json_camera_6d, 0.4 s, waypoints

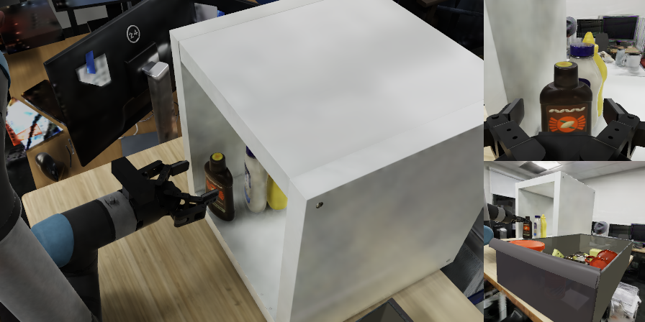R -78 35 922, 75 -32 58, 64 56 -52, 84. Camera 847, 0 -70 -72
{"arm": {"position": [-0.078, 0.035, 0.922], "rotation": [0.156, -0.763, -0.627, 0.641, 0.561, -0.524], "gripper": 0.084}}

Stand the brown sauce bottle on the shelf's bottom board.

{"arm": {"position": [-0.094, 0.035, 0.896], "rotation": [0.158, -0.765, -0.624, 0.634, 0.563, -0.530], "gripper": 0.085}}
